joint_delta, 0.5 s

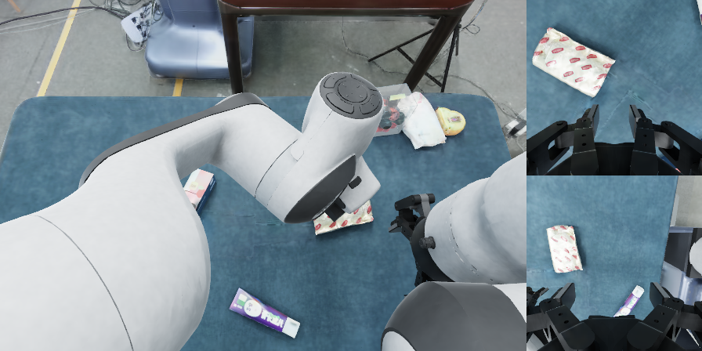R joints 0 -42 1 -153 0 112 44, 329 -248 324, 1 -2 -100, -100 -3 -1, 85. L joints -23 23 -18 -108 9 130 53, 483 -152 174, -1 0 -100, -60 80 0, 35. Camera 282 -47 770, 39 -2 -92, -5 -100 0

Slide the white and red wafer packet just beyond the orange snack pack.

L431695498697568487558501
